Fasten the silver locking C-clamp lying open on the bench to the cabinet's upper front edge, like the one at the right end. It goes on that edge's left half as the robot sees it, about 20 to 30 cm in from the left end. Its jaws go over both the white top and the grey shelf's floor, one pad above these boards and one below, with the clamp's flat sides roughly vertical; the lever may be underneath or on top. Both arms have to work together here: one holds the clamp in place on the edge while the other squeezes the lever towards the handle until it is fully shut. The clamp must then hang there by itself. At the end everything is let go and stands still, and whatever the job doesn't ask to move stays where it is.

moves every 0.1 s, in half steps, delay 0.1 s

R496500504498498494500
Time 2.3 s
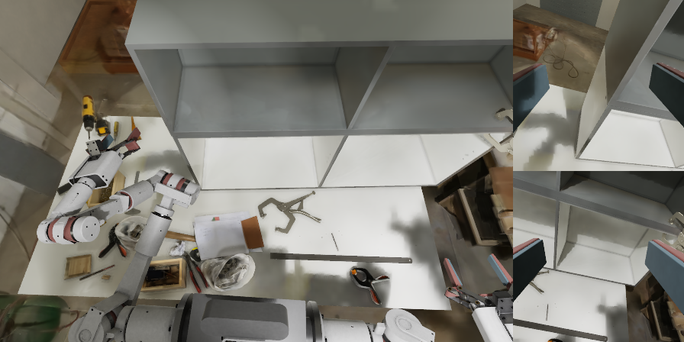C564 R613658277504537593596473507079e671687182 L409657356506537593595471505079e429693333

R494500508496494490500
R487500517489488481500
R479498525482484469500
R472500533478480461500
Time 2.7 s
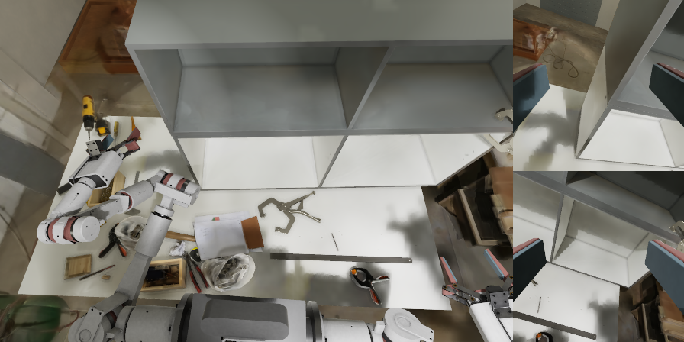C564 R611658280502541591591461515079e669683182 L409657356506537593595471505079e429693333

R468502540478476457500
R462510548478474455500
R459518552476472455500
R453530560476472457500
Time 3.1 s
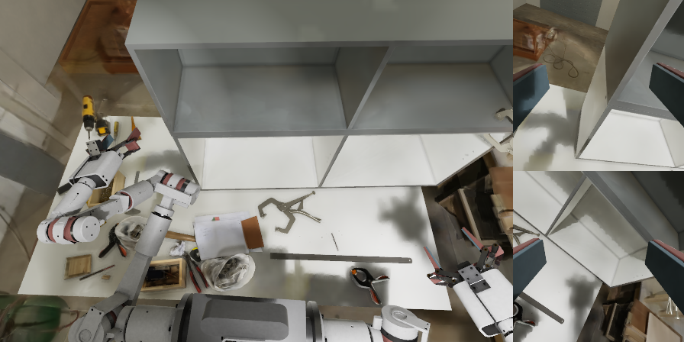C564 R603659288501554584568438539079e664665185 L409657356506537593595471505079e429693333

R447540569476470459500
R444554577476466461500
R442562583476466461500
R442574579476466463500
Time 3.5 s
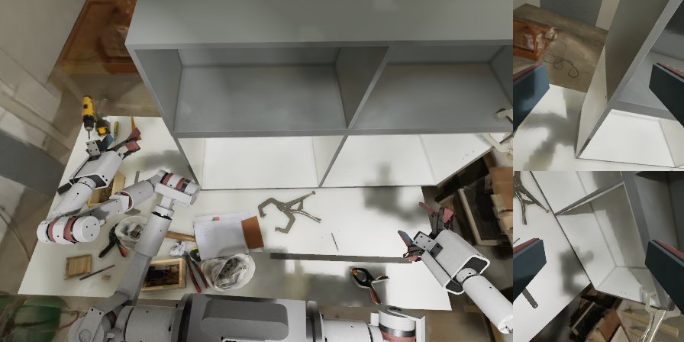C564 R589669305500568573528430566079e656643199 L409657356506537593595471505079e429693333

R440584577476464465500
R444592573478464467500
R447598569480466469500
R451602563481466473500
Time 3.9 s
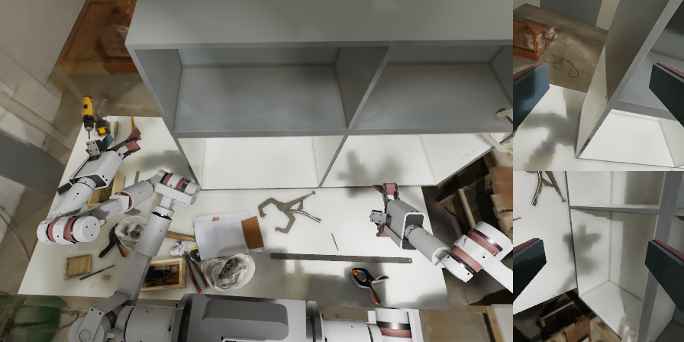C564 R577685319500577564495437577079e648630217 L409657356506537593595471505079e429693333

R453606558479466475500
R455612552481466477500
R456616546481464477500
R460618538481462477500
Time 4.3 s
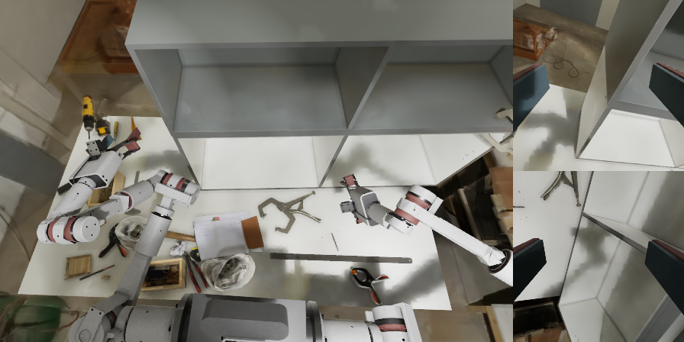C564 R567707331499585553463451579079e639623241 L409657356506537593595471505079e429693333

R461622530479462479500e452502615
R467626520479460481500
R473628511481460481500
R474630503481458483500
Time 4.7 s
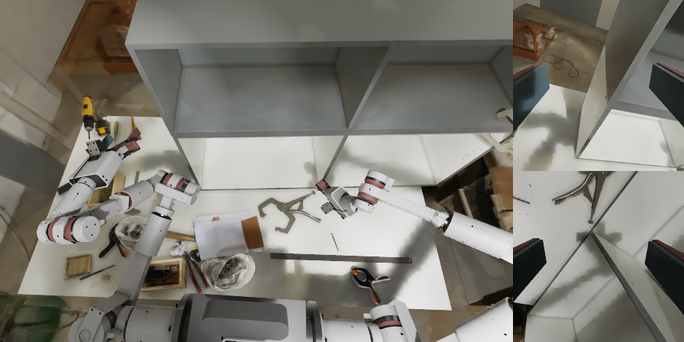C564 R557735336498592539430471565079e629626267 L409657356506537593595471505079e429693333

R476630499479458483500
R476630501479456485500
R472628505479452487500
R468626510479450487500
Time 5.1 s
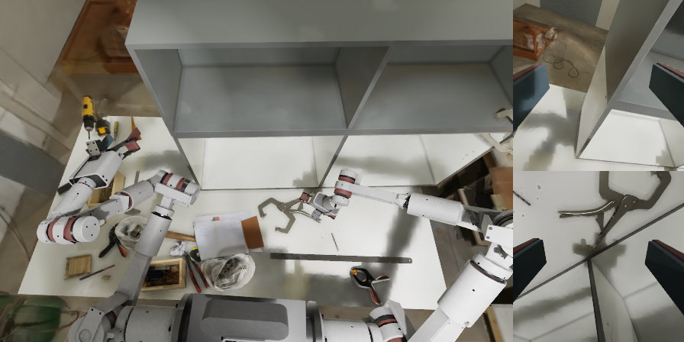C564 R551762337497597525408488538079e622638290 L409657356506537593595471505079e429693333

R467624514477450489500
R465618518478450491500
R463614520478450493500
R467604518480454495500
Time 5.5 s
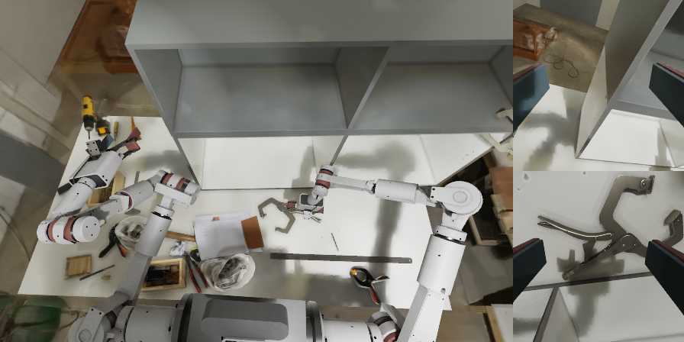C564 R543786341497600509400497500079e614656309 L409657356506537593595471505079e429693333

R473598515484462495500
R484578509490480497500
R496560502496496498500
R504538502
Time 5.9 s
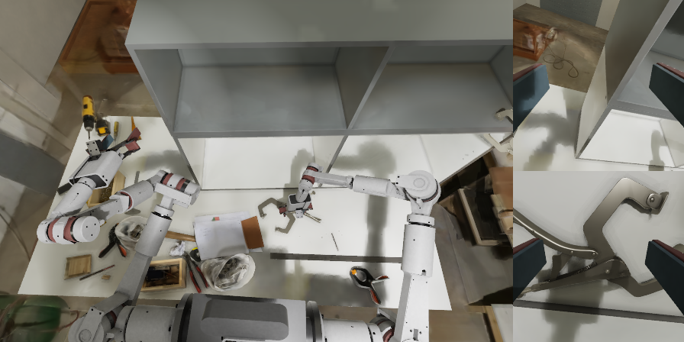C564 R539800343498600500402498483079e608671318 L409657356506537593595471505079e429693333

R506524500
R504510502
R506504502
R506502504
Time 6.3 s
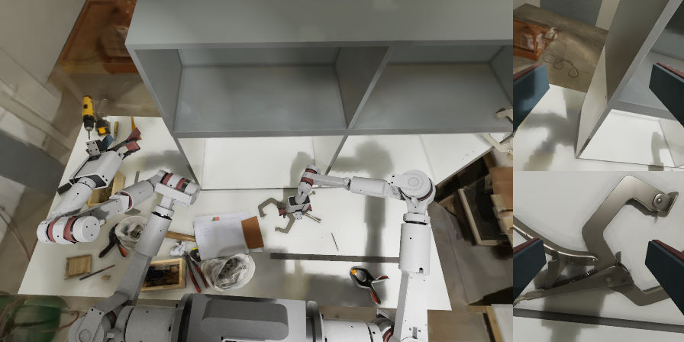C564 R539804342499600500402499482079e608674320 L409657356506537593595471505079e429693333

R504502502
R504502502
R506502504
R504502502
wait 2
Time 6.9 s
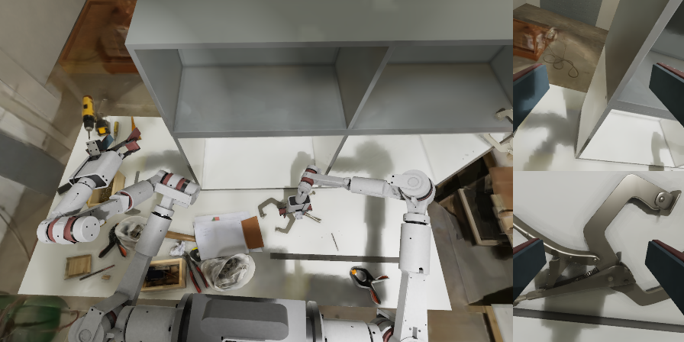C564 R539805343499600500402499483079e608674320 L409657356506537593595471505079e429693333

hold
R500508500500500500494
R502518500500500500494
R504538500500502500481
R504554502500504500484
R502552500500502500486
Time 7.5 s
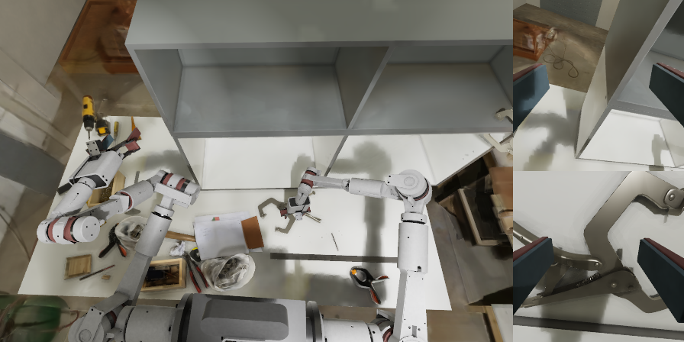C564 R540810343499600501401499484064e607677321 L409657356506537593595471505079e429693333

R502546498
R502536498
R500528498
R500518500
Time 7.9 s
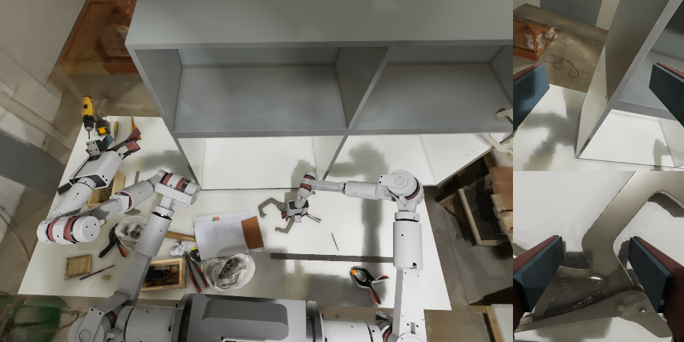C564 R540819343499600501401499484055e606682323 L409657356506537593595471505079e429693333

R500512500
R500506500500500500460
R500502500500500500460
R500500500500500500460
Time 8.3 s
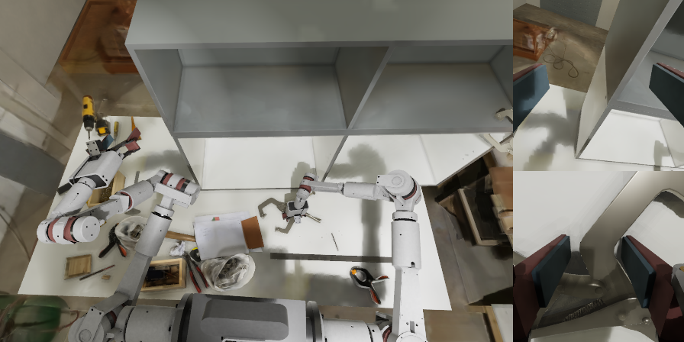C564 R540821343498600501401498484034e605684323 L409657356506537593595471505079e429693333

R500500500500500500468
R500500500500500500467
R500500500500500500467
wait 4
R500492498 L502494500502502502500
R500486496 L506488500504506506500
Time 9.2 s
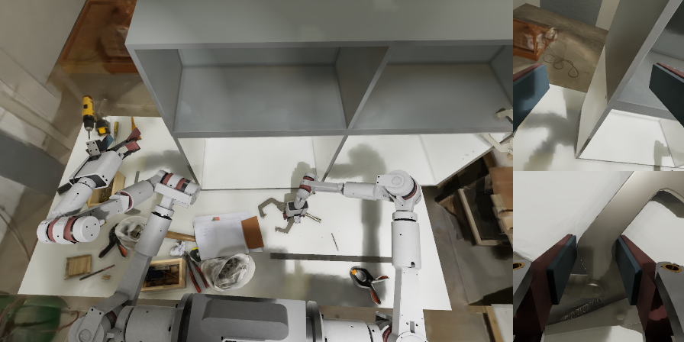C564 R540821343498600501401499484034e605684323 L409657356506537593596471505079e429692333

R498466494498502500490 L512476501509512512500
R496448492498504502490 L516466501513518515500
R481428487491518510490 L520456501515522517500e482482503
R471416483485532517490 L522450501517524521500e476480503
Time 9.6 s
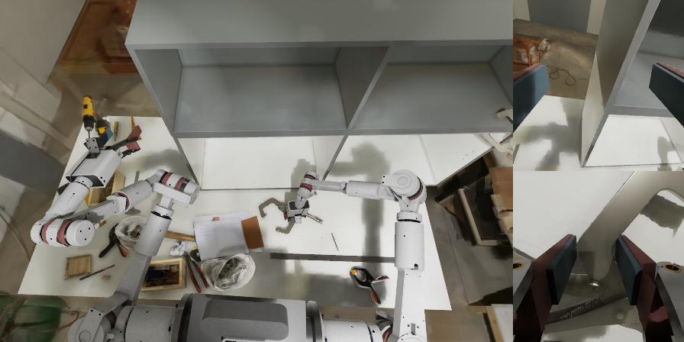C564 R539811339497600496401496491034e609679321 L413650356516530594598482489079e428690332

R465414484483536519490 L520452501517526523500
R465416484481536519490 L522454501517526521500
R465418484481536519490 L524460499517526521500
R465418486481534519490 L524468497517526521500e478494505
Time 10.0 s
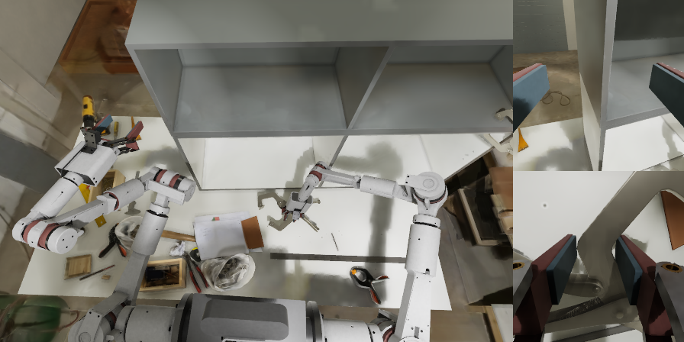C564 R533796335483598486402485517034e617676318 L417642356528522594596499472079e426687333

R465418488479534519490 L524476495517526521500e472502507
R465420488479534519490 L520484495519524521500
R465420490479534519490 L522492493519524521500
R466420492477534519490 L524498493517526521500
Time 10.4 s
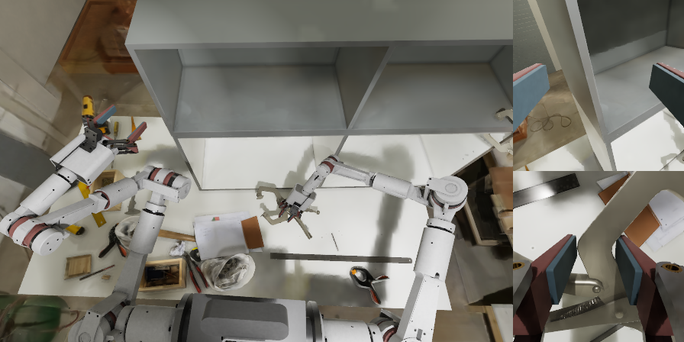C564 R525779332465591478413478545034e625674314 L423637355543515589587520455079e423687333

R468420494477532521490 L524504491517526521500e480516507
R468420494477532521490 L525510489517526521500e476524509
R466422496477532519490 L524516491517524521500
R466422500475532519490 L528520491517526521500
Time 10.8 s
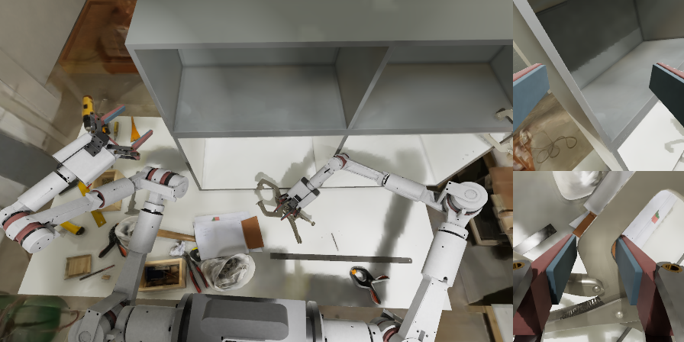C564 R518763330447580473431478569034e633675310 L428638352557512581572540443079e420690335

R468420502475532519490 L531526488517526521500
R468420502475530519490 L533530488515526521500e486540507
R466422504473528519490e533536488 L535534488515526523500e480548509
R466422506473530519490e534546490 L534542490517524523500
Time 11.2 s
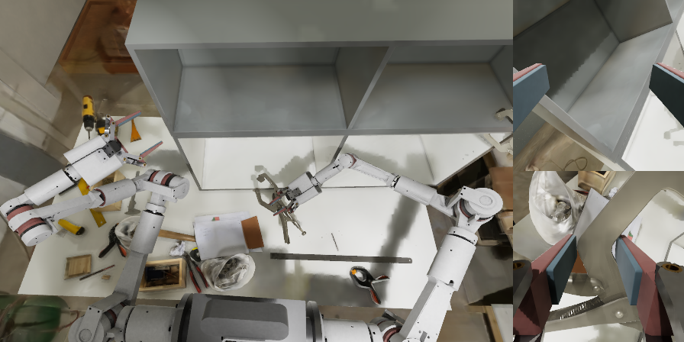C564 R510744331429565473456488589034e640677306 L436645349572513568548561437079e420698336

R466418510473530521490 L538542492517526521500
R468418510473528521490 L540542494517526521500
R469422512473526519490 L538544496517526521500e478560503
R467422514471526519490e520544495 L538544498515526521500e468564504
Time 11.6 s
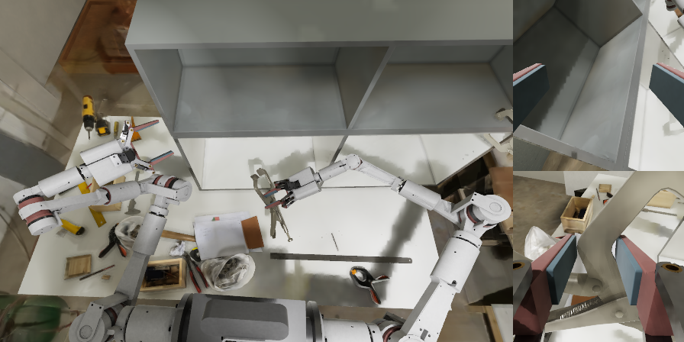C564 R503730332416550478475501597034e645683304 L443652347581516557528575440079e420706336

R467420516471528521490e518552499 L534548504515524523500
R467416520471526523490 L538546504517524523500
R469418520469524522490 L538546508515526521500e482550497
R467418520469524520490 L537546512515526521500e472548497
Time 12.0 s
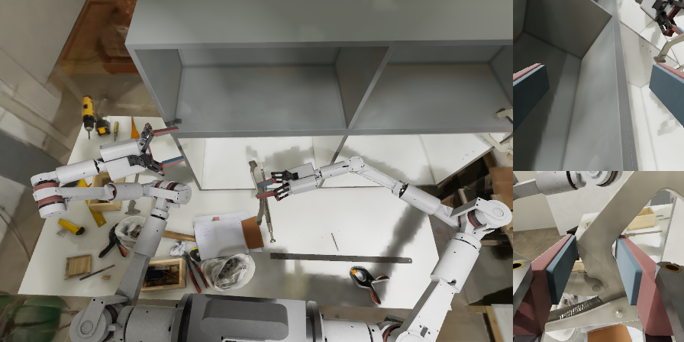C564 R496713336406532486493521598034e648689304 L451661348587524543503585447079e417717336

R467418522469524520490e500530506 L533548520515524523500
R467418524469524520490e497536510 L537546520515526523500
R467416526469522522490 L535544522515524521500
R467418524469522522490 L535544524515524521500e474524497
